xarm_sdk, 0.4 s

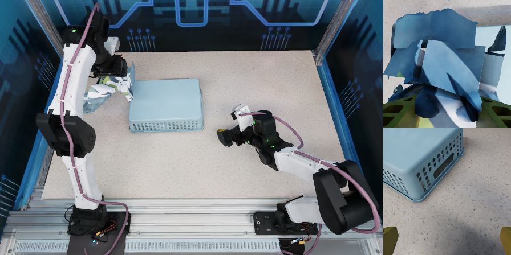R 324 -142 101, 69 50 -52, 58 -82 -1, 93. L 444 260 242, 34 -3 -94, -4 -100 2, 46. Camera -171 -11 943, 50 1 -87, 0 -100 -1
right.set_servo_cartesian([323.9, -141.8, 101.1, -178.3, -58.7, 33.7])
right.set_gripper_position(845)
left.set_servo_cartesian([444.0, 259.9, 242.3, 179.0, -20.1, -1.8])
left.set_gripper_position(418)

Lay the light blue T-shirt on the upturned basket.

right.set_servo_cartesian([323.9, -141.8, 101.1, -178.4, -58.8, 33.8])
left.set_servo_cartesian([453.0, 202.2, 214.4, 178.4, -17.8, 2.8])
left.set_gripper_position(13)
